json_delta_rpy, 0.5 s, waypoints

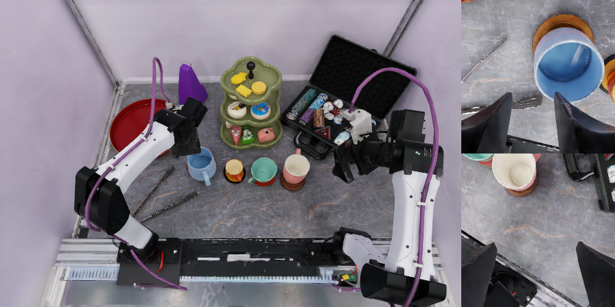R 201 -284 261, 52 37 -77, 58 -82 -1, 87. L 289 189 155, 39 18 -90, 25 -96 -9, 44. Camera -163 5 954, 49 4 -87, 2 -100 -3

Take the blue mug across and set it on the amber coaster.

{"right": {"position": {"x": 0.0, "y": 0.0, "z": -0.1}, "rotation": {"roll": 0.0, "pitch": -0.1, "yaw": -0.1}, "grip": 1.00}, "left": {"position": {"x": 5.4, "y": 3.0, "z": -63.6}, "rotation": {"roll": 0.1, "pitch": 0.2, "yaw": 0.4}, "grip": 0.49}}
